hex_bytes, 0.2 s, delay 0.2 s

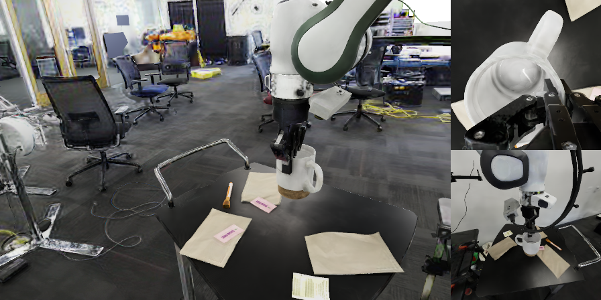R 124 336 619, 0 100 0, -58 0 -81, 9. Camera 470, -2 42 91, 100 6 0

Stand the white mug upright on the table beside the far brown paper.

7CB6D3843800800800FF4
